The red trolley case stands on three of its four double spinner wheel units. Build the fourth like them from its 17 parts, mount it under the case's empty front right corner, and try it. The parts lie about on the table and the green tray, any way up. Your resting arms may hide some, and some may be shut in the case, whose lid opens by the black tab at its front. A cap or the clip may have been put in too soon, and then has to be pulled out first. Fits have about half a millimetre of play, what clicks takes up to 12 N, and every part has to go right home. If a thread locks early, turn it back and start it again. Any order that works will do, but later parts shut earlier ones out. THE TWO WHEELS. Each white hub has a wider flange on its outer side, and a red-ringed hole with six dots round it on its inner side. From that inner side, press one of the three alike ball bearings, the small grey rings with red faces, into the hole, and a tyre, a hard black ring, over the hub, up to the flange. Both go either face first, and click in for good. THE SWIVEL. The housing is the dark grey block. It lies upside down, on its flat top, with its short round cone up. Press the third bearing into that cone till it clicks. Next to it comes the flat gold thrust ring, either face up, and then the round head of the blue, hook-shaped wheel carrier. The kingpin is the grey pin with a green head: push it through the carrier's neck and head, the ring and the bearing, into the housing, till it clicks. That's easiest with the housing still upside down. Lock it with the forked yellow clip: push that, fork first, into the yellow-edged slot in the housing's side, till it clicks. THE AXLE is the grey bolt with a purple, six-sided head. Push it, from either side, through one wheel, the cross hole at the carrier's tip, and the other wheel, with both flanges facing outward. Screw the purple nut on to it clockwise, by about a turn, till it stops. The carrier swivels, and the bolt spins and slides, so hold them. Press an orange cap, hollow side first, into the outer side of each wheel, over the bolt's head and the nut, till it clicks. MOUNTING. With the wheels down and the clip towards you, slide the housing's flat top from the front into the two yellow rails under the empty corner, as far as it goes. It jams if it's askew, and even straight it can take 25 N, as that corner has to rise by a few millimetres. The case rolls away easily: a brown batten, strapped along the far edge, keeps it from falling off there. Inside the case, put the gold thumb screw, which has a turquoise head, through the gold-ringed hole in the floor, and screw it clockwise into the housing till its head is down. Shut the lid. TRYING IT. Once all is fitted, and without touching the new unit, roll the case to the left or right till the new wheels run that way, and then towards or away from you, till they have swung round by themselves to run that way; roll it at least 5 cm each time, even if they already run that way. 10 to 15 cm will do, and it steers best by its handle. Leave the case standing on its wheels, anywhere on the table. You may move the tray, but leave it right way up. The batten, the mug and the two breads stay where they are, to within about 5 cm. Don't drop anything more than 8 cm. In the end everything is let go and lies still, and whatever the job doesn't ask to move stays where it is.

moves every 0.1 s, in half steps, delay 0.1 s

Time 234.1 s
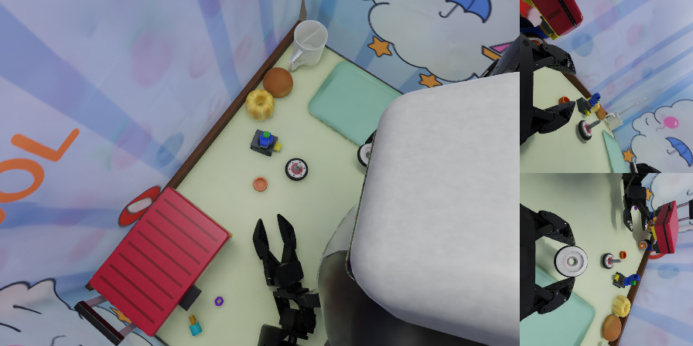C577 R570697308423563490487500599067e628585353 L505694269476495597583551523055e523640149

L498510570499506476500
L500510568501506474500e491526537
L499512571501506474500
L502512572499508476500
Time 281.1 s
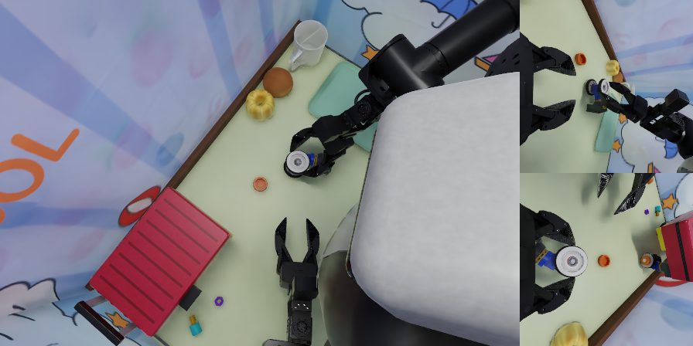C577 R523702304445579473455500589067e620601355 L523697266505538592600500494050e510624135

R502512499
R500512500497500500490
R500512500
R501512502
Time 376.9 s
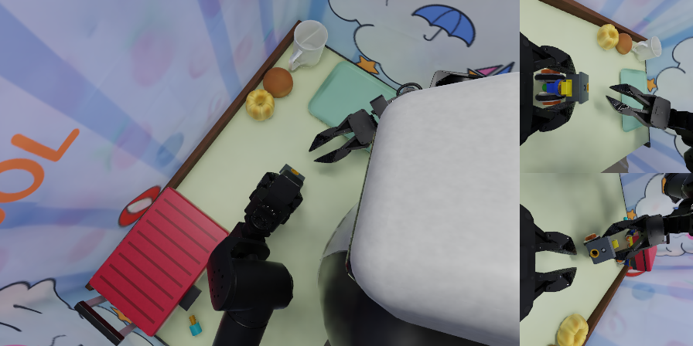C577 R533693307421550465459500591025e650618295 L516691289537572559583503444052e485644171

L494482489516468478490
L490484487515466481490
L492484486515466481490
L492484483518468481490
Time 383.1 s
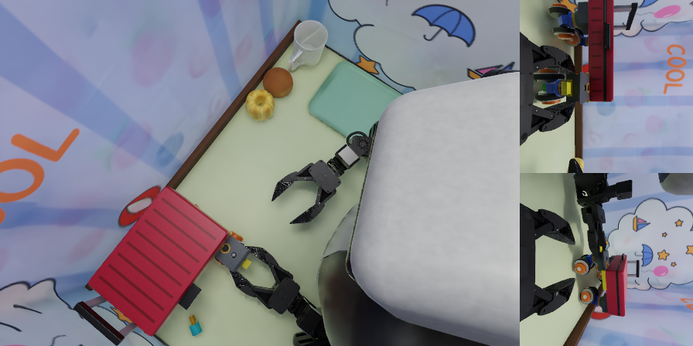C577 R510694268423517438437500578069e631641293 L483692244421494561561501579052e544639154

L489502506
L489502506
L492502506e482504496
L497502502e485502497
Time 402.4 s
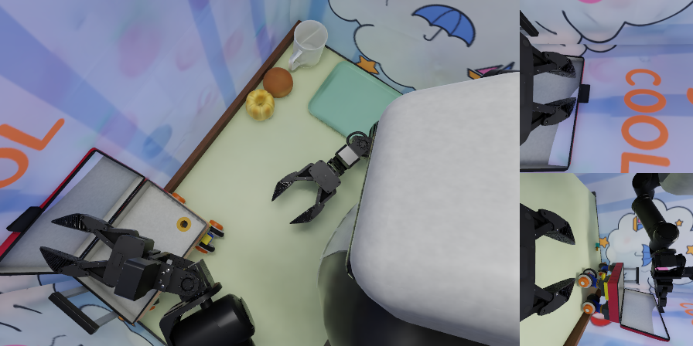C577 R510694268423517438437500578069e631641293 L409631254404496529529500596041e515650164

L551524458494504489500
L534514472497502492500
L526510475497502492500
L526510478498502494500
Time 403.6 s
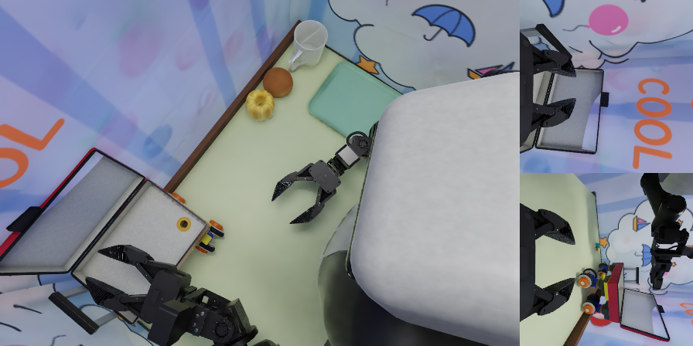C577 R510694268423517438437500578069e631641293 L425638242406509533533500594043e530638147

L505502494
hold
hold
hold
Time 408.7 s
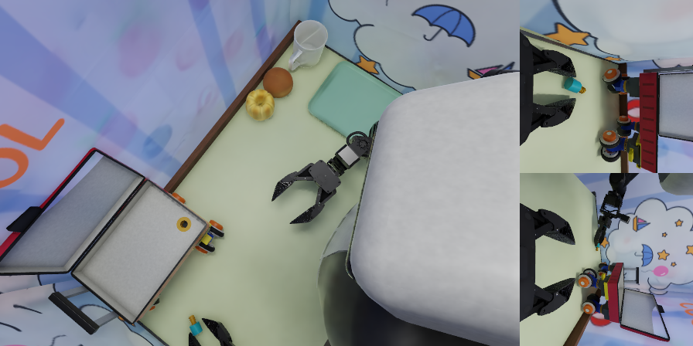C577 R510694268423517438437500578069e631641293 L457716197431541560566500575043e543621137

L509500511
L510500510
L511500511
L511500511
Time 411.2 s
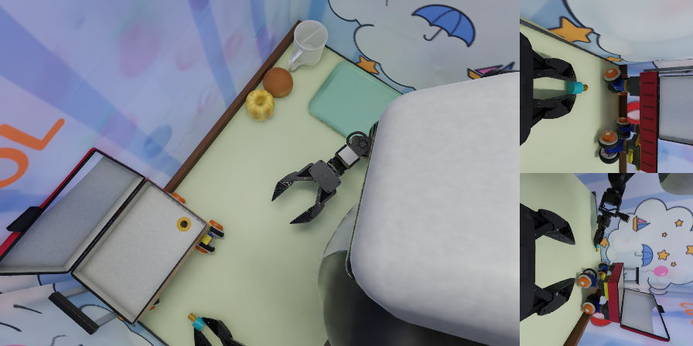C577 R510694268423517438437500578069e631641293 L458713198428541556561498579025e546619137

L514404547521502489490
L521424564531502481490
L526434573533502477490
L527434575533502477490
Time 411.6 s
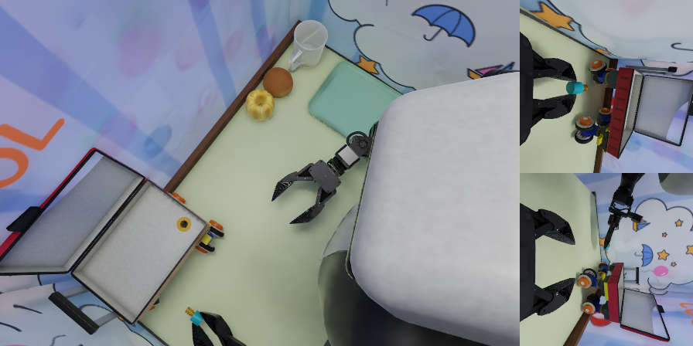C577 R510694268423517438437500578069e631641293 L461698207432538563560479577025e546609132

L526434573534502479490
L528434572534502479490
L526434573534502479490
L526434573534502479490e503490498
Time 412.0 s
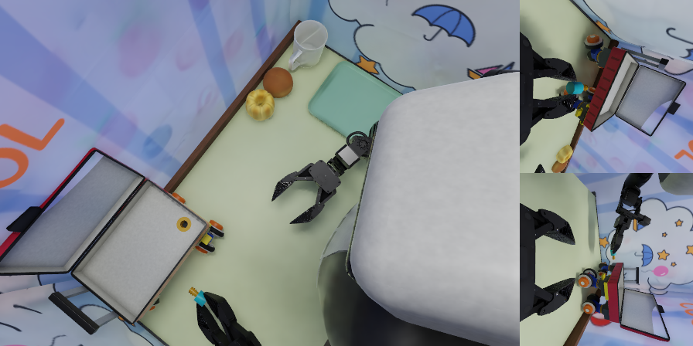C577 R510694268423517438437500578069e631641293 L465685221438532572555452569025e545605130

L526434573534502479490e506496501
L524434570533500480490
L520436573530500477490
L516436576531500474490
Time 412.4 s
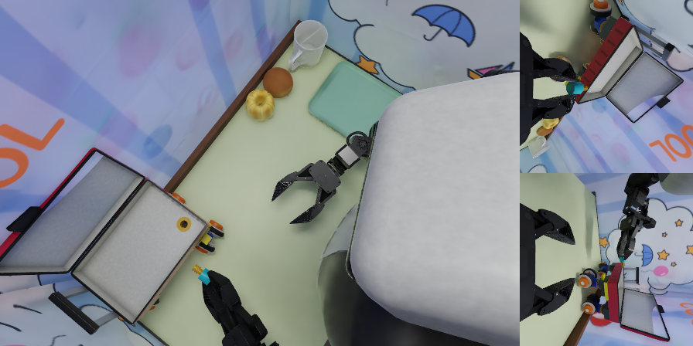C577 R510694268423517438437500578069e631641293 L470671237443523579543427553025e544604129

L495442572522496473490
L481454565515494471490
L482462549510496480490
L471472545501496479490
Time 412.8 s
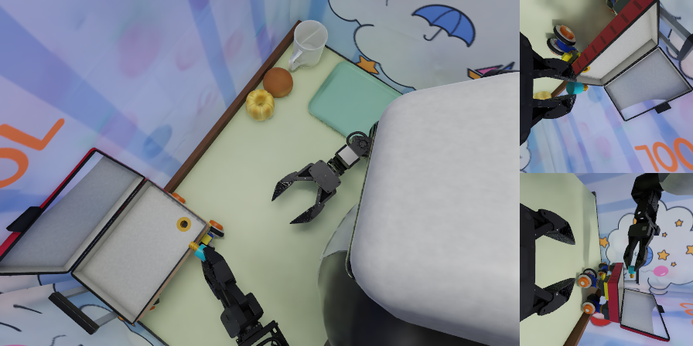C577 R510694268423517438437500578069e631641293 L468663248444525579528416546025e541608129

L456482548497492470490
L465472540499496483490
L460476536497496482490
L448490537490492470490
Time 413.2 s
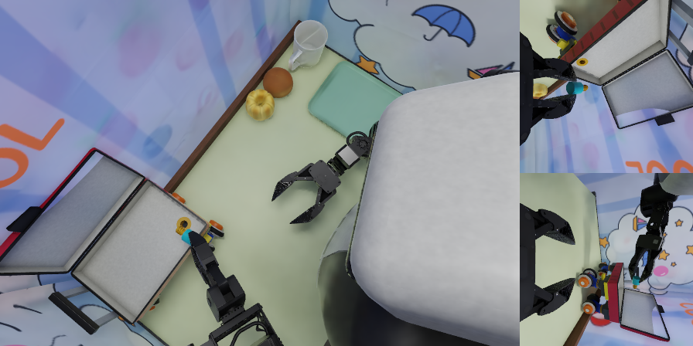C577 R510694268423517438437500578069e631641293 L461662255447540574505414550025e532617132

L460476533497496487490
L472478526497496487490e468550530
L476500518490492470490
L471488522491490469490
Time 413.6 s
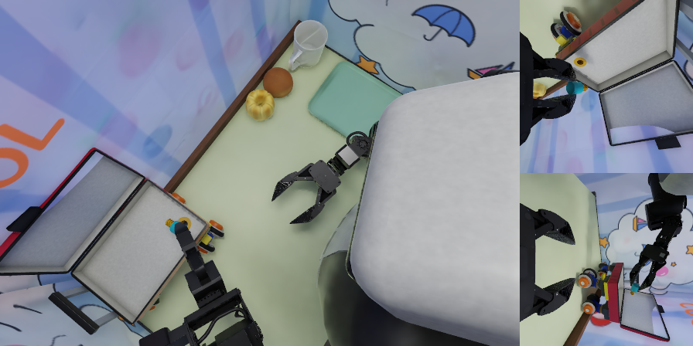C577 R510694268423517438437500578069e631641293 L455661260452555569487418556025e523628138

L479488519491490469490
L488494514490490467490
L488496514491490469490
L491500512492490466490e451548568
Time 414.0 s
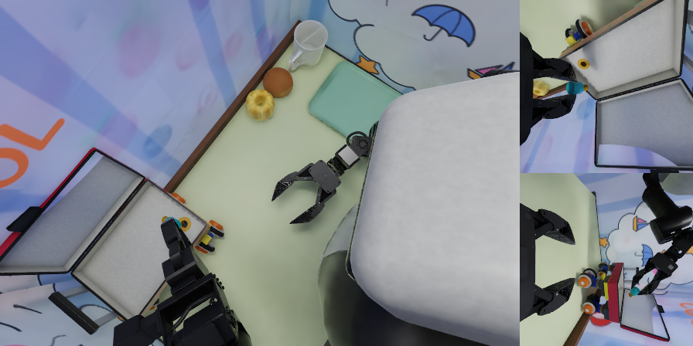C577 R510694268423517438437500578069e631641293 L452662262463571560463430561025e512639149

L494500509490490464490
L493498508490488467490
L496500508490490467490
L499504508492490466490e379462510
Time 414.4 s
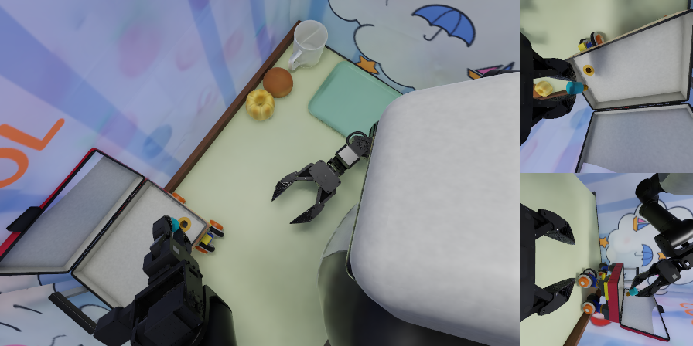C577 R510694268423517438437500578069e631641293 L452663262479583551442447562025e499644159

L495504504489490466490e355428488
L495508496484492469490
L494506499484492469490
L497506500487490467490e416442519
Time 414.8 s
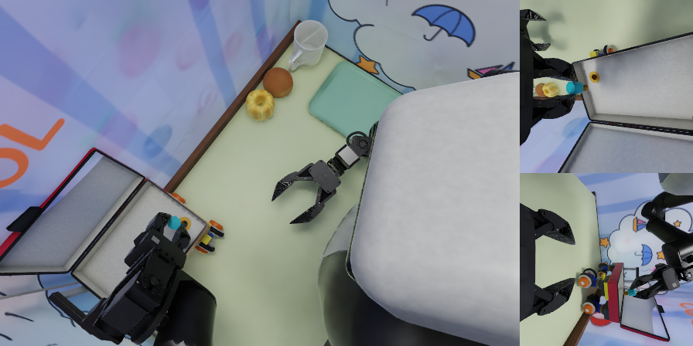C577 R510694268423517438437500578069e631641293 L453665263499590543426470561025e478635162

L490504497486490468490
L490510497486490468490
L493516500487488467490
L494522499493492480490
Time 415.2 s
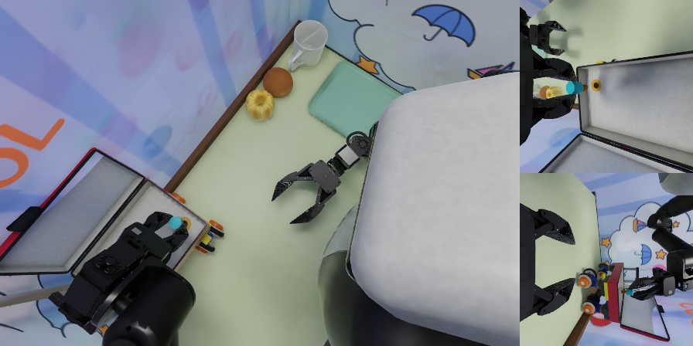C577 R510694268423517438437500578069e631641293 L453667262519592535418496556025e467627165

L494522499496498495490
L502522499e494486492
L503520500499500498490e491484492
L496516495
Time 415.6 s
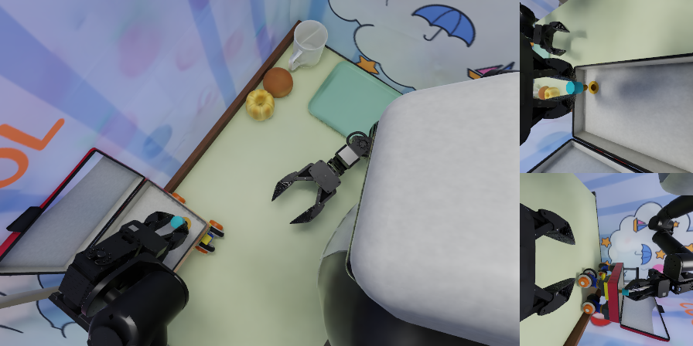C577 R510694268423517438437500578069e631641293 L453671263521591534417498556025e465626166

L498516497
L499516498499500498490
L500512497
L500508500
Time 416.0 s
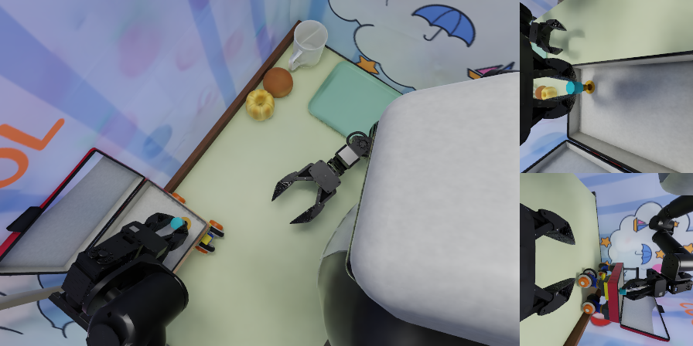C577 R510694268423517438437500578069e631641293 L452674262522592534417499555025e465625166

L501504502
hold
hold
hold
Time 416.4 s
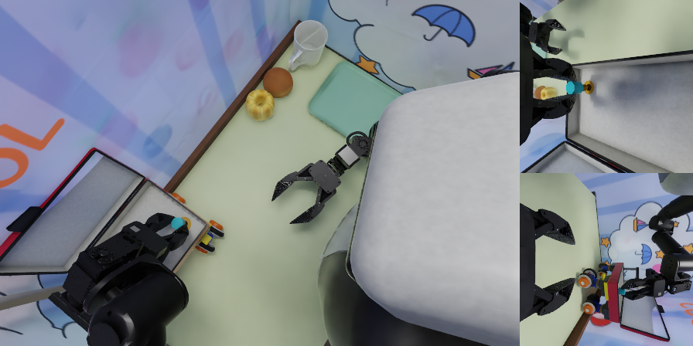C577 R510694268423517438437500578069e631641293 L453674262522592534417499555025e465625166

hold
hold
hold
hold
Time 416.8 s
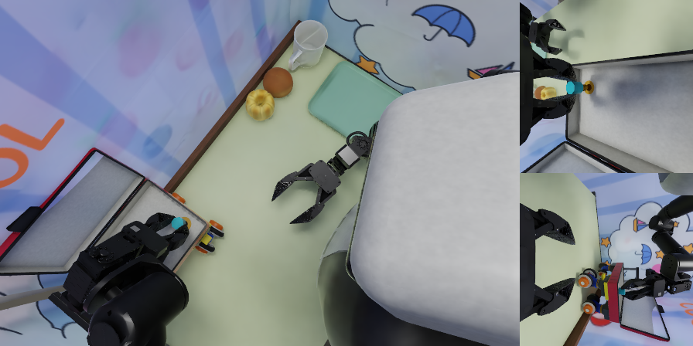C577 R510694268423517438437500578069e631641293 L453674262522592534417499555025e465626166

hold
hold
hold
hold
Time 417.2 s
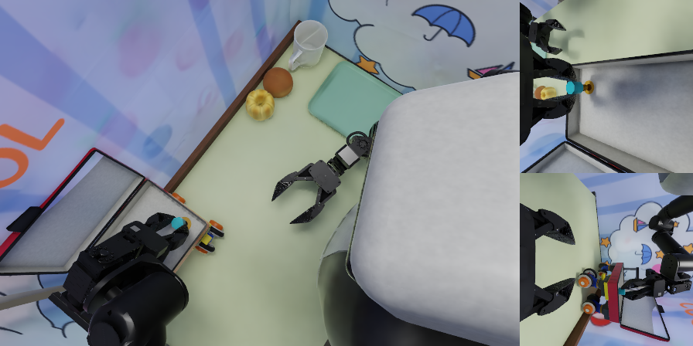C577 R510694268423517438437500578069e631641293 L453674262522592534417499555025e465626166

hold
hold
hold
hold
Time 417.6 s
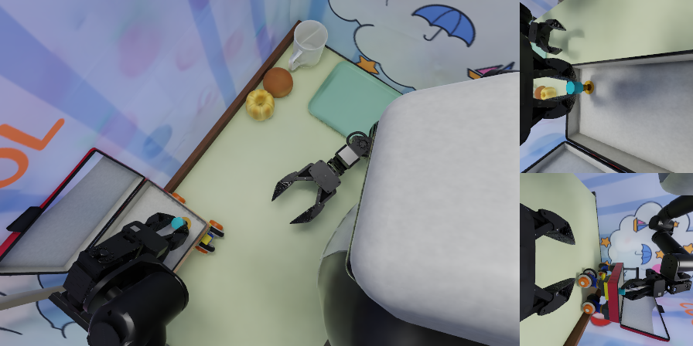C577 R510694268423517438437500578069e631641293 L453674262522592534417499555025e465626166

hold
hold
hold
hold
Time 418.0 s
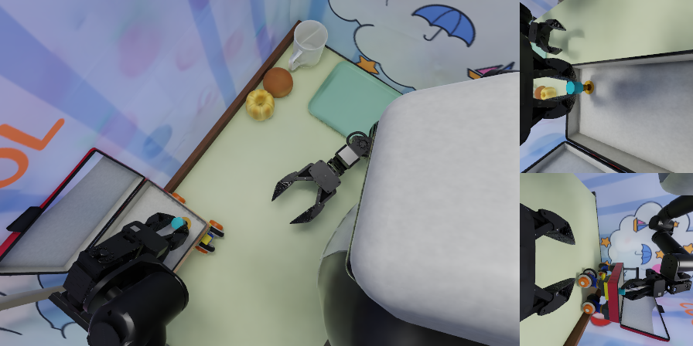C577 R510694268423517438437500578069e631641293 L453674262522592534417499555025e465626166

hold
hold
hold
hold
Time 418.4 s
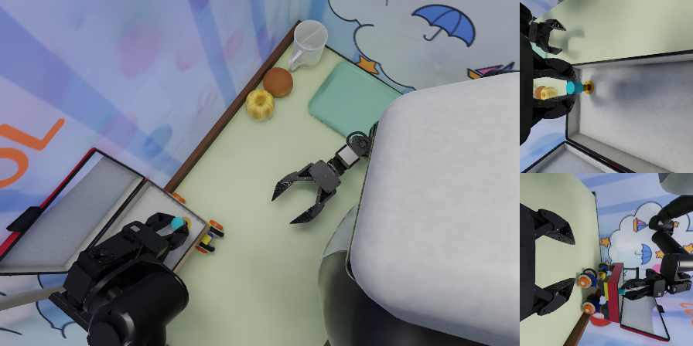C577 R510694268423517438437500578069e631641293 L453674262522592534417499555025e465626166

hold
L502506499500500500506
L502510499
L502510499
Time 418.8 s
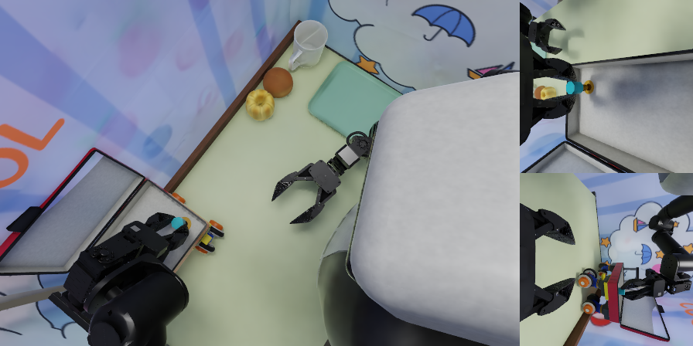C577 R510694268423517438437500578069e631641293 L453675262522592534417499555025e466626166

L500508500
L500506500
L502506499
L502506499
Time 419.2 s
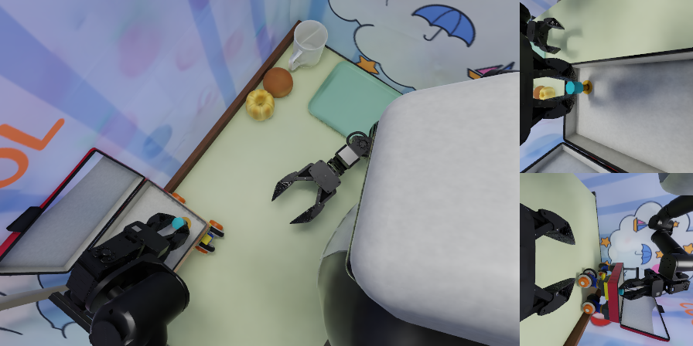C577 R510694268423517438437500578069e631641293 L453676262522592534417499555025e466626165

L502506499
L502506499
L500506500
L500506500
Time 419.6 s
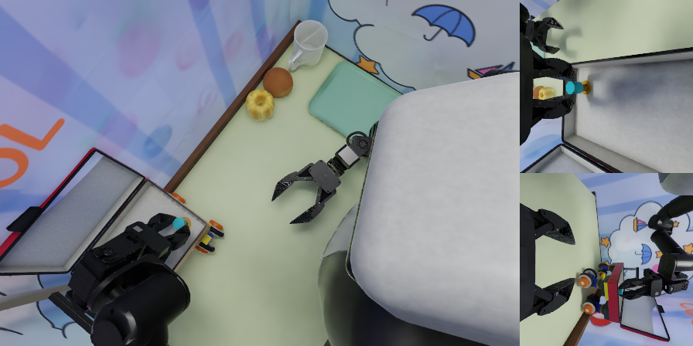C577 R510694268423517438437500578069e631641293 L453677262522592534417499555025e466626165

L500506500
L502504499
hold
hold
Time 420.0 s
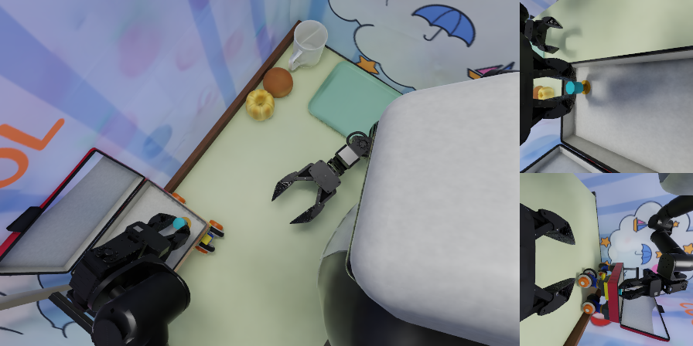C577 R510694268423517438437500578069e631641293 L453678262522592534417499555025e467627165

hold
L503502500
L504504502
L504504502
L503504500
hold
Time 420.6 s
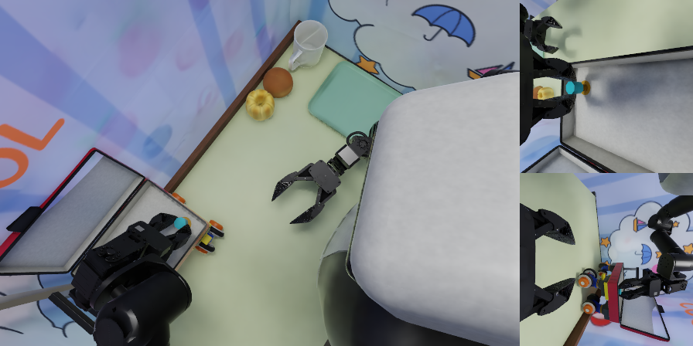C577 R510694268423517438437500578069e631641293 L453678262522592534417499555025e467627165

L503502500
L501502502
L502504503
L501504502
L498504501
L499504498
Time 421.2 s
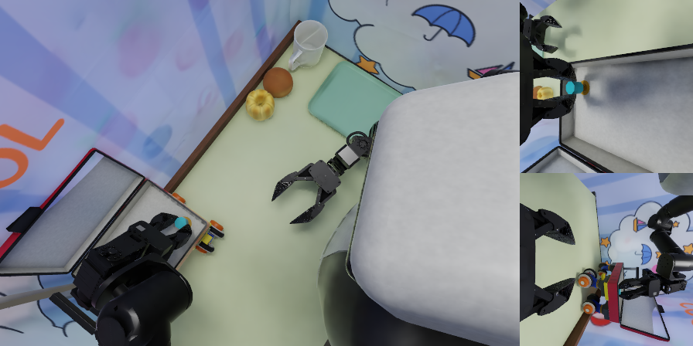C577 R510694268423517438437500578069e631641293 L453679263522592534417499555025e467627166

hold
L502502499
L502502499
L503502500
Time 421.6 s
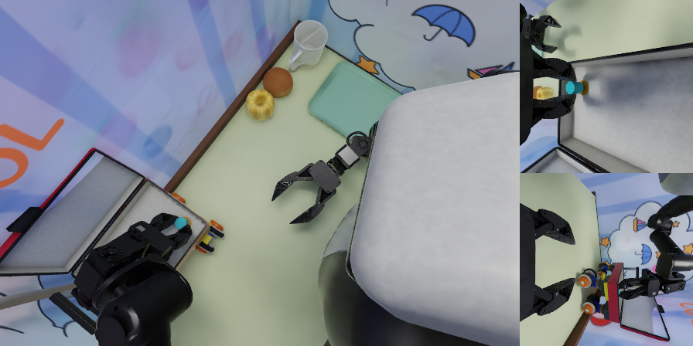C577 R510694268423517438437500578069e631641293 L453680262522592534417499555025e467627165

L501502502
hold
L500502500
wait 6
L500500500502500499514
L500500500502500499509
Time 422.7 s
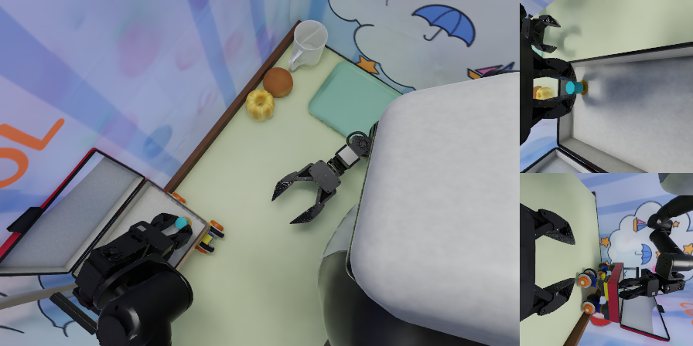C577 R510694268423517438437500578069e631641293 L453680263522591534417499556027e467627165

L499500498500500500507
hold
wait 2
L499478498498502501500
L499458498498504501500
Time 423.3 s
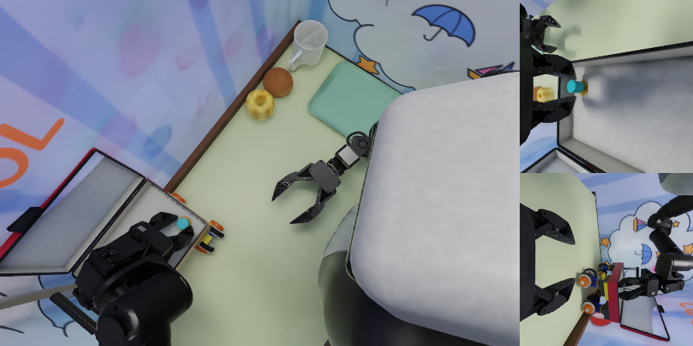C577 R510694268423517438437500578069e631641293 L454679262523591533417500556034e466627166

L497466502496518508500
L498486501493530513500
L500498500491534514500
L499500498491534514500
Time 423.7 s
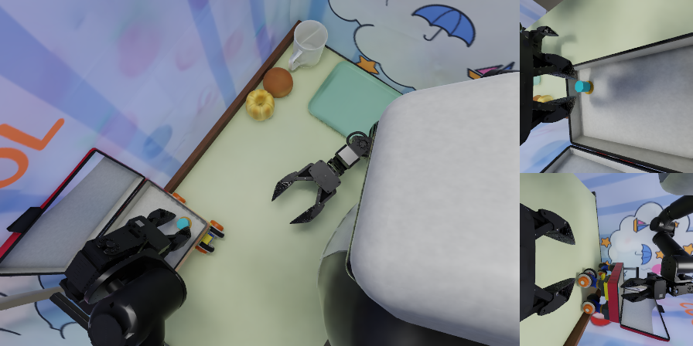C577 R510694268423517438437500578069e631641293 L453674262521594526428497570034e462623168

L499502498491534514500e473466508
L499502498491534514500e472462509
L498500497491534514500
L499500498491534514500
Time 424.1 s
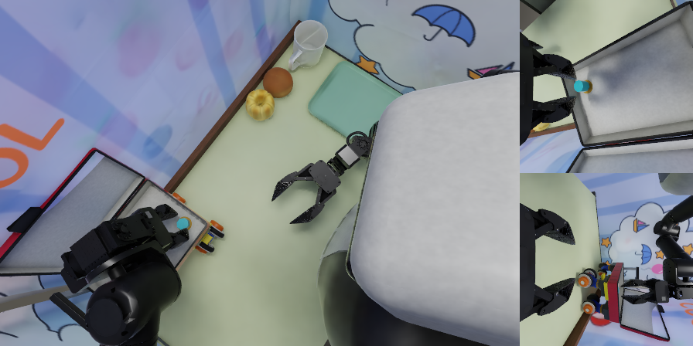C577 R510694268423517438437500578069e631641293 L453674262517597517445495584034e458618170

L499500498491534514500
L499500498491536514500
L498502497491534514500
L498502497491534514500
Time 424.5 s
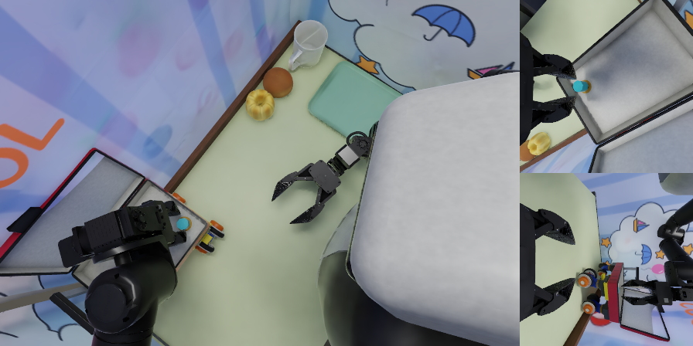C577 R510694268423517438437500578069e631641293 L453674262509599507471496596034e453611173

L498500497491534514500
L496500498491534514500
L497500500494520509500
L500500500497506502500
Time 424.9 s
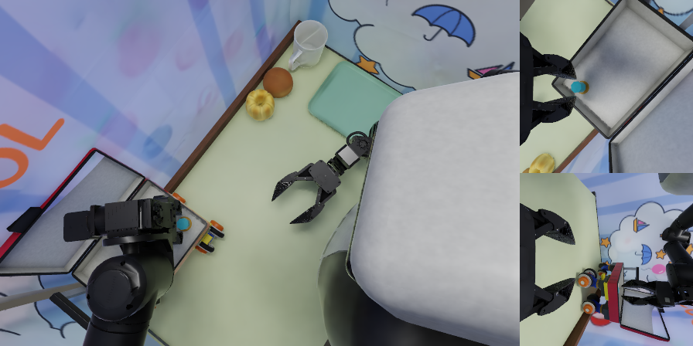C577 R510694268423517438437500578069e631641293 L453674262500600500492500600034e451606176

hold
hold
hold
hold
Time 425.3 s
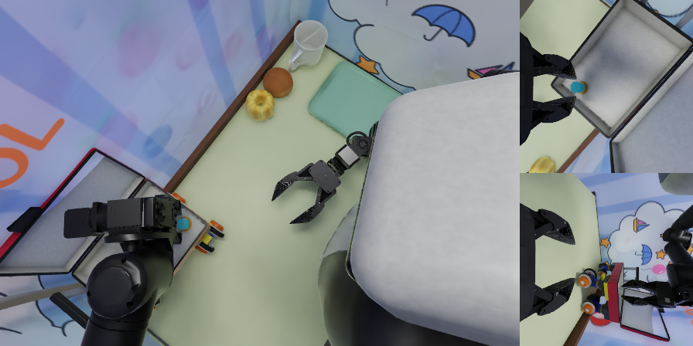C577 R510694268423517438437500578069e631641293 L453674262500600500492500600034e450605176

hold
hold
hold
hold
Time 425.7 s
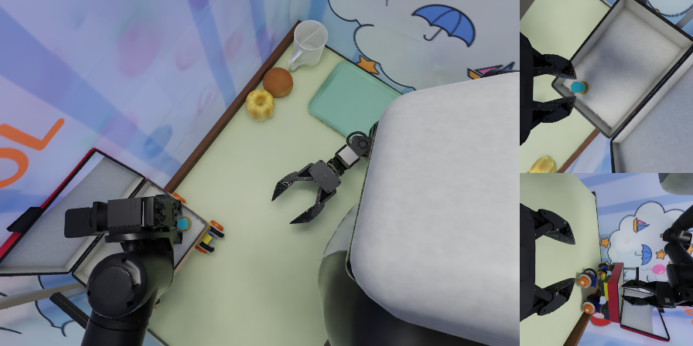C577 R510694268423517438437500578069e631641293 L453674262501600500492500600034e450605176

hold
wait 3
Le491472502
Le484444505
L495498496e480428507
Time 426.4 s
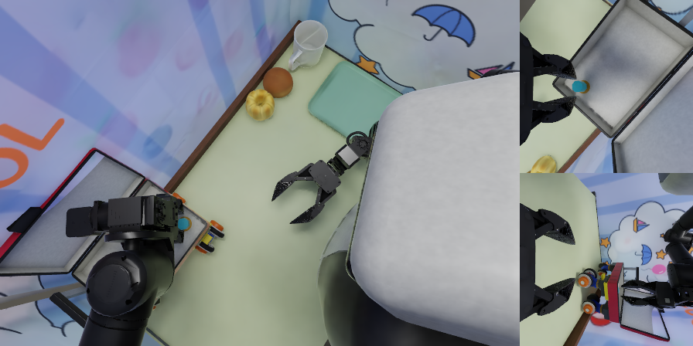C577 R510694268423517438437500578069e631641293 L453675262501600500492500600034e449602177

L496500495e483424511
L498500497e485418514
Le486412518
L495500496e490410520
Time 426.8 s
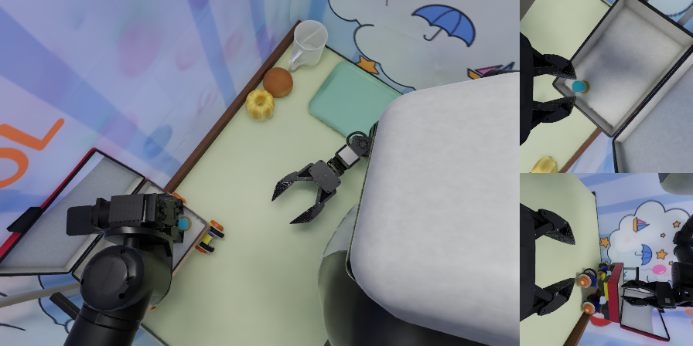C577 R510694268423517438437500578069e631641293 L454674263501600500494500600034e446590179

L491500492
L491500492
L496500495
L496500498
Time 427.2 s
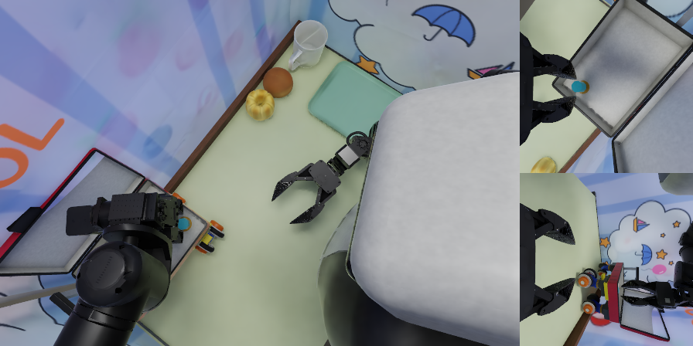C577 R510694268423517438437500578069e631641293 L453674262501600500493500600034e445585181

hold
hold
hold
hold
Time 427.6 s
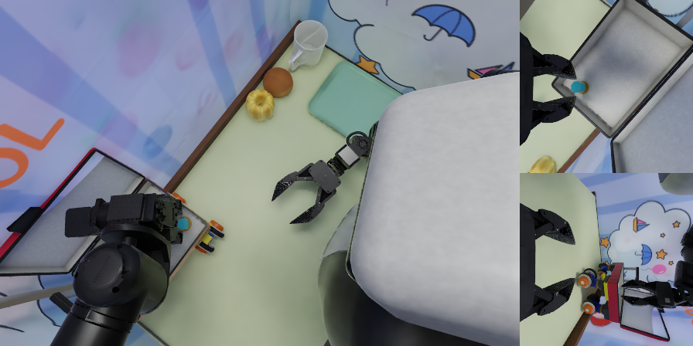C577 R510694268423517438437500578069e631641293 L453674262501600500493500600034e445582181

hold
hold
hold
hold
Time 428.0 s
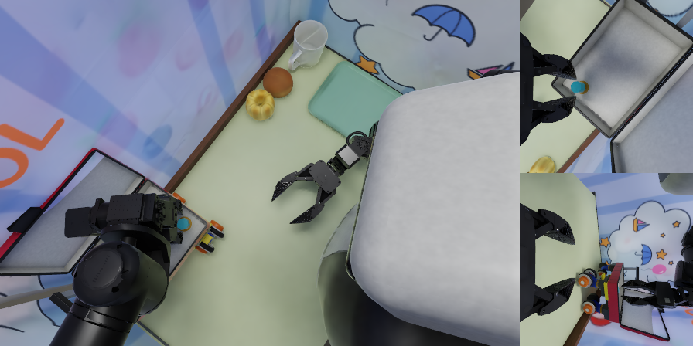C577 R510694268423517438437500578069e631641293 L453674262501600500492500600034e445582181

hold
hold
hold
hold
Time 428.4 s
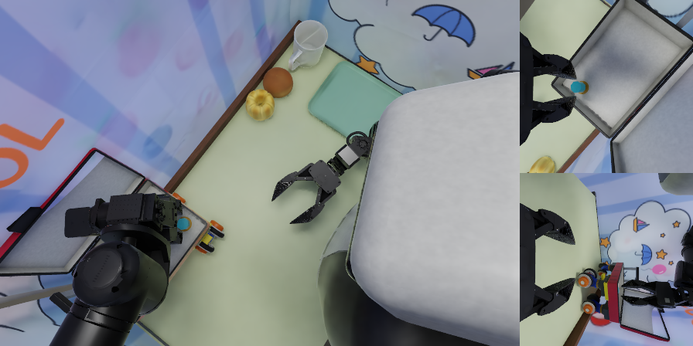C577 R510694268423517438437500578069e631641293 L453674262501600500492500600034e445582181

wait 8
L499512498501492502500
L499522498501482502500
L505518496499490498500
L506516498e502538493
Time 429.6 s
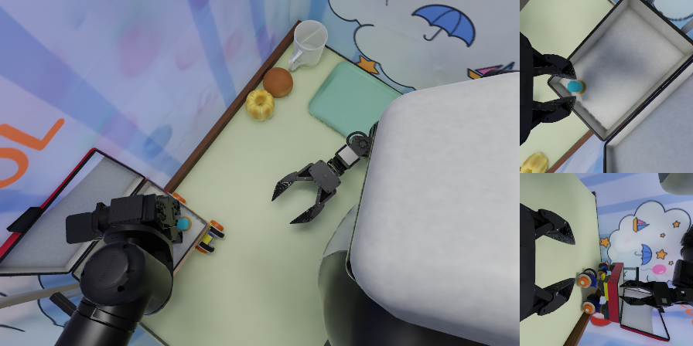C577 R510694268423517438437500578069e631641293 L452677262500600500485499599034e445584181

L502518499e504544489
L504520499
L502508499500498500486
L498502501501500502486
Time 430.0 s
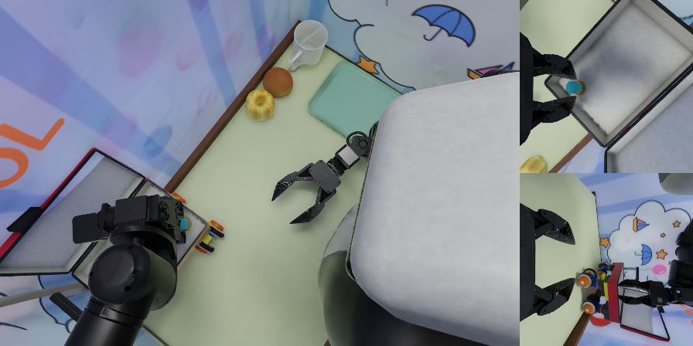C577 R510694268423517438437500578069e631641293 L453680261500600500484500599031e445589181

L501500502501500502489
L501500502500500500495
L500500500500500500495
L500500500500502500495
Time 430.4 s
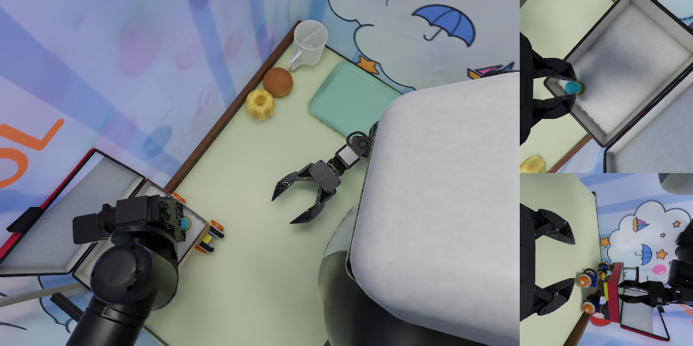C577 R510694268423517438437500578069e631641293 L453680262500600500484500599026e445589181

L500500500500548500505
L500502500500596500500
L495502496500614500500
L491504494498620501500
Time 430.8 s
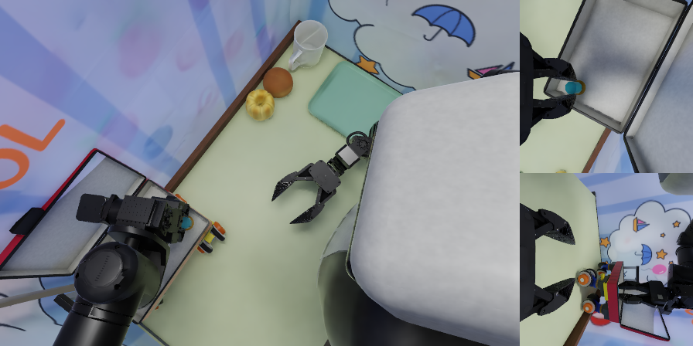C577 R510694268423517438437500578069e631641293 L454680262501600501533499595025e445587183

L491502494498626501500
L491504494498630501500
L491502494497632502500
L491502494497630502500e498506572
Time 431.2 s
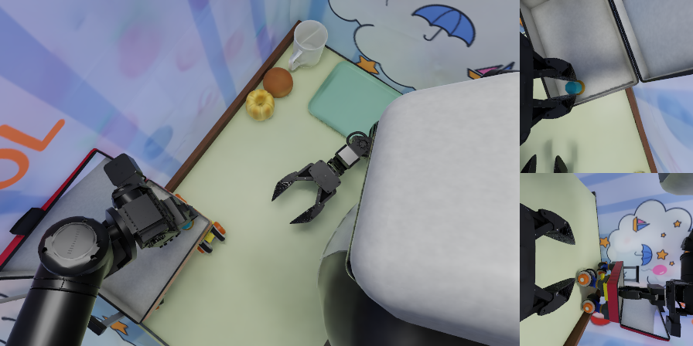C577 R510694268423517438437500578069e631641293 L454680262501600502587498549025e444584190

L491502494497602502500
L496502498497576502500
L501502502500564503500
L504502505501562502500e499474496
